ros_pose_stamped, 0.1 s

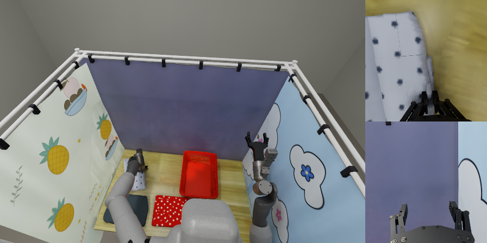R 518 -256 586, 95 0 31, 0 -100 0, 72. L 546 412 30, 21 9 -97, 35 -94 -1, 9. Camera -81 79 1283, 68 5 -73, 9 -100 2
right_pose: {position: {x: 0.5185, y: -0.2565, z: 0.5861}, orientation: {x: -0.586, y: 0.000, z: -0.810, w: 0.003}}
right_gripper: {position: 0.0724}
left_pose: {position: {x: 0.5458, y: 0.4124, z: 0.0298}, orientation: {x: -0.978, y: -0.176, z: -0.114, w: 0.023}}
left_gripper: {position: 0.0095}

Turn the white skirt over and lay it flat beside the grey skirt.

right_pose: {position: {x: 0.5185, y: -0.2563, z: 0.5859}, orientation: {x: -0.586, y: 0.000, z: -0.810, w: 0.003}}
left_pose: {position: {x: 0.5466, y: 0.4123, z: 0.0306}, orientation: {x: -0.977, y: -0.177, z: -0.114, w: 0.023}}
left_gripper: {position: 0.0000}
